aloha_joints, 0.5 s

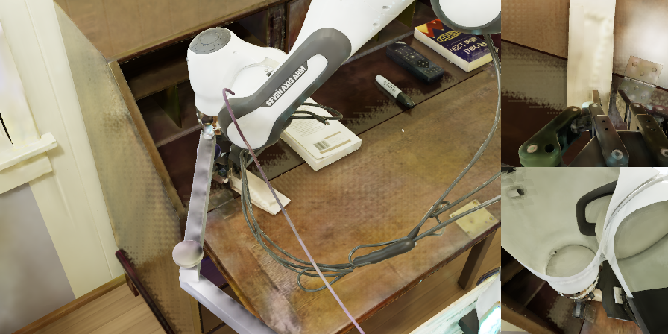R joints 18 25 10 -119 -18 142 24, 516 257 31, 3 -10 -99, -31 95 -10, 26. Camera -197 674 906, 59 -38 -72, -55 -84 0
[0.314, 0.444, 0.171, -2.075, -0.309, 2.473, 0.421, 0.29]

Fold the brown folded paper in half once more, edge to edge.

[0.215, 0.247, 0.237, -2.091, -0.097, 2.321, 0.220, 0.99]
